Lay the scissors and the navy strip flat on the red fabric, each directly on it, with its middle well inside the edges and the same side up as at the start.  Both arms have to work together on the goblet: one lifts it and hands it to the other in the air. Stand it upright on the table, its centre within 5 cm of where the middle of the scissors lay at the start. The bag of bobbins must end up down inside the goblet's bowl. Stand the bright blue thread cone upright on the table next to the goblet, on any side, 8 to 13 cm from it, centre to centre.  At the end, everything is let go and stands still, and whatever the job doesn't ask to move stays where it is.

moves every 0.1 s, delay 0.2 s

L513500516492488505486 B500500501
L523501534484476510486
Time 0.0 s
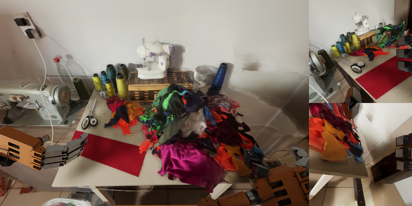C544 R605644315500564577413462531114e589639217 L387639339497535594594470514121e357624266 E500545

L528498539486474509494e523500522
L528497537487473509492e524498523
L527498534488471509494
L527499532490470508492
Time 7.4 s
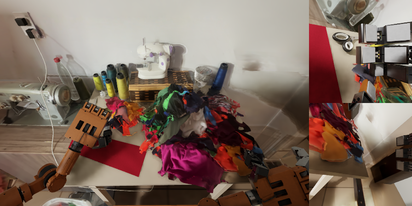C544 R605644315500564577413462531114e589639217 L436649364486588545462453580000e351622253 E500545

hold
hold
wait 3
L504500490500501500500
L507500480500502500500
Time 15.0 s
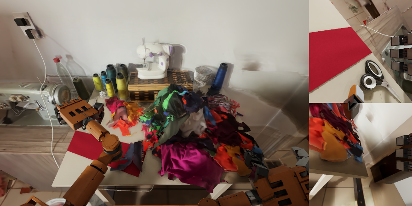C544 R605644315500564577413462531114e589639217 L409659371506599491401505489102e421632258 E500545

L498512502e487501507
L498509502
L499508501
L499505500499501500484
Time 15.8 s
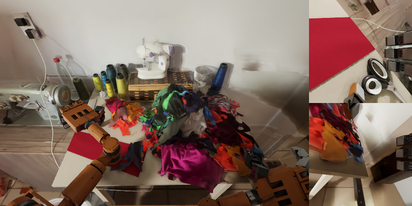C544 R605644315500564577413462531114e589639217 L407665374505600492401504490074e417632261 E500545

L500501500500500500487e491500505
hold
hold
hold
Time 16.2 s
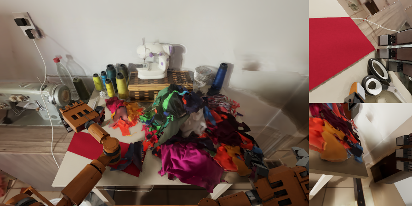C544 R605644315500564577413462531114e589639217 L407665374505600492401504490062e416632262 E500545

hold
hold
hold
hold
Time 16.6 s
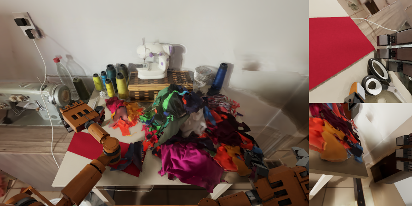C544 R605644315500564577413462531114e589639217 L407665374505600492401504490062e415632262 E500545

hold
L500493496
L500486492
L501484487
L501484484
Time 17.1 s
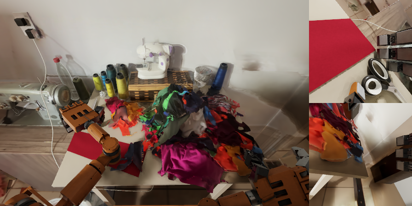C544 R605644315500564577413462531114e589639217 L407663372505599490401504490062e415633260 E500545

L502484478
L502483474
L501490485
L500497496
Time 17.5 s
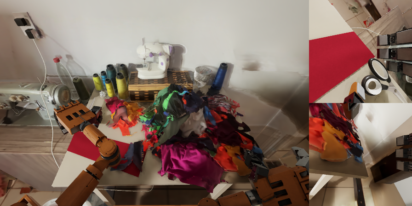C544 R605644315500564577413462531114e589639217 L408655362505599491401504490062e414635254 E500545

hold
hold
hold
hold
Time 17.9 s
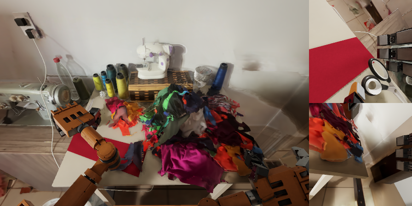C544 R605644315500564577413462531114e589639217 L408655362505599490401504490062e410636252 E500545

L494492512499512499500
L488485524498524499500
L488486526499527499500
L490488524499527499500
L491492519500527499500e443498493
L492496515501528498500e438492492
